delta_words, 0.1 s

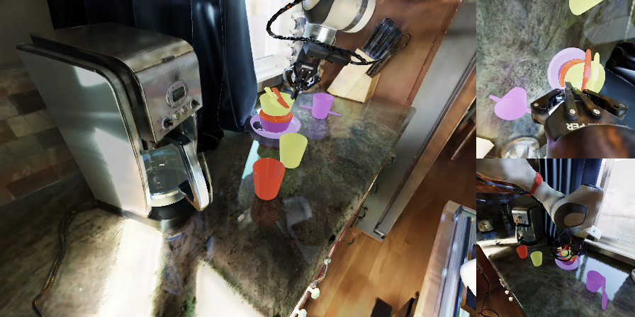R 196 305 772, -24 97 -3, -97 -24 -10, 2. Camera 426, 0 60 80, 100 0 0

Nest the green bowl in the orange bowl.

R down 24 near 1 tipaway 0 close 2
